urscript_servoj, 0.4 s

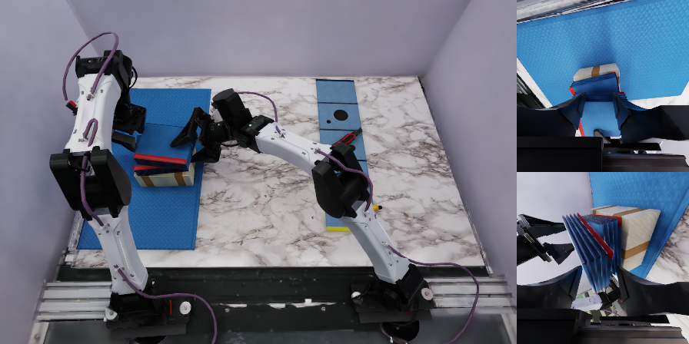R joints 43 143 123 -13 -32 71, 398 214 129, 16 87 -47, -11 -46 -88, 71. L joints 4 126 127 -86 -16 -75, 425 352 154, 6 30 -95, 98 -19 0, 54. Camera -94 40 851, 49 -3 -87, -6 -100 0
servoj([0.7437, 2.4972, 2.1484, -0.2279, -0.5586, 1.2351]) # right
rq_move(30) # right
servoj([0.0623, 2.1959, 2.2197, -1.5016, -0.2854, -1.3062]) # left
rq_move(85) # left

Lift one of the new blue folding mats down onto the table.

servoj([0.7420, 2.4684, 2.1237, -0.2122, -0.5657, 1.2253]) # right
rq_move(32) # right
servoj([0.0661, 2.1986, 2.2111, -1.4900, -0.2899, -1.3092]) # left
rq_move(86) # left
